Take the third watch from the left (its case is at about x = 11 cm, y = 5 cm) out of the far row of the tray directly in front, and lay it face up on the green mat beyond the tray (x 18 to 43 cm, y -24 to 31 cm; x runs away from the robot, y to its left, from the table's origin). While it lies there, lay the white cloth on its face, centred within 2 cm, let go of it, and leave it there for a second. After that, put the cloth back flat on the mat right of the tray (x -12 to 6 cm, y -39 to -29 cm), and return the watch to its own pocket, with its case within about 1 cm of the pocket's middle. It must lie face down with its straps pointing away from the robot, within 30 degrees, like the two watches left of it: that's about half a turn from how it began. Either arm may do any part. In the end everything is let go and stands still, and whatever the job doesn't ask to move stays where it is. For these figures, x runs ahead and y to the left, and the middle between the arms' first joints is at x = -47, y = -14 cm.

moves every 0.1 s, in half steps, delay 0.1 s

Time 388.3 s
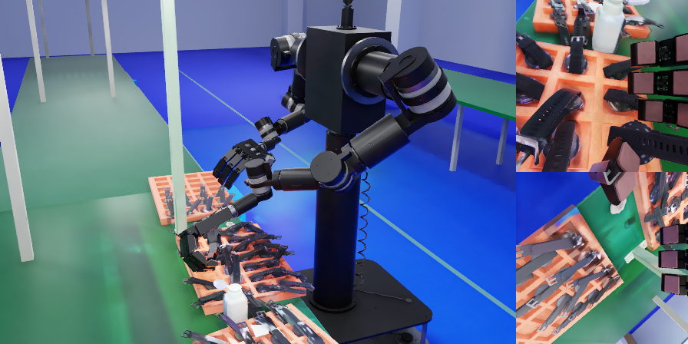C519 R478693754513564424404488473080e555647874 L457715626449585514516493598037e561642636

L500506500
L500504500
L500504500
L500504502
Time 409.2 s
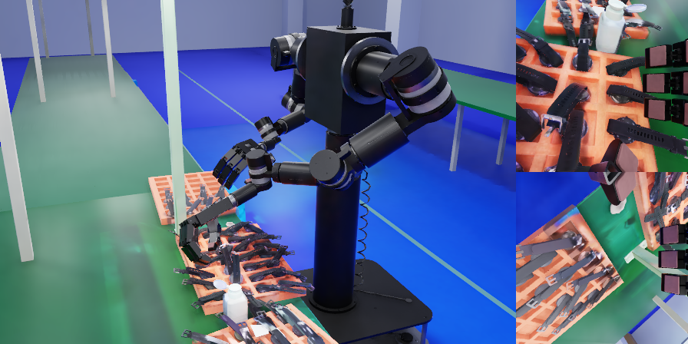C519 R478693754513564424404488473080e555647874 L457709633449585515516492598061e561641638

hold
hold
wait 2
L488472528498502500500
L474444556498504500500
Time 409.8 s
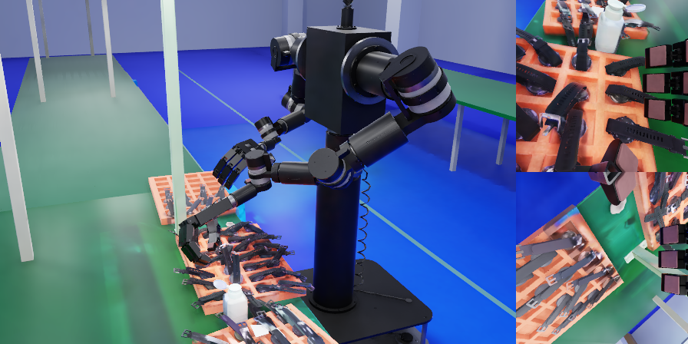C519 R478693754513564424404488473080e555647874 L456707635449585514516493598061e560640640

L475460550498510502500
L485488533496516503500
L491500524496516503500
L491500524496516503500
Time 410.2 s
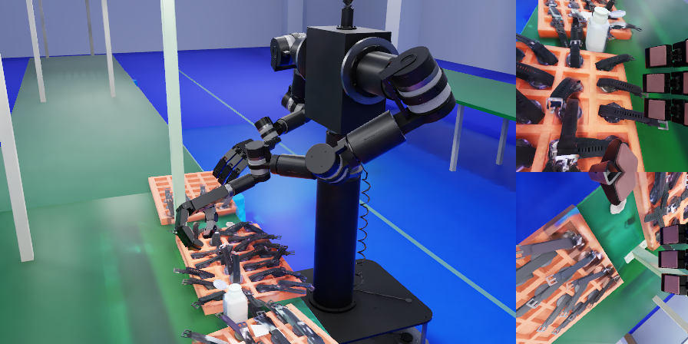C519 R478693754513564424404488473080e555647874 L451702644449584518526496596061e559638642

L492500517496512501500
L492502517496512503500
L489500522496514503500
L489502524496516501500
